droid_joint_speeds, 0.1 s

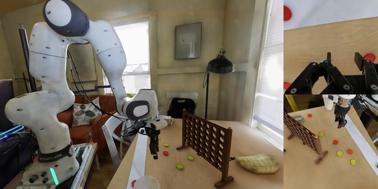R joints -14 14 11 -149 -26 168 45, 455 -3 69, 9 -5 -99, 40 92 -1, 53. Camera 309 -522 492, 16 97 -19, 98 -17 -5

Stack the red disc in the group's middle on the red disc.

[0.13, 0.41, 0.04, 0.56, -0.07, -0.26, 0.12, 0.40]
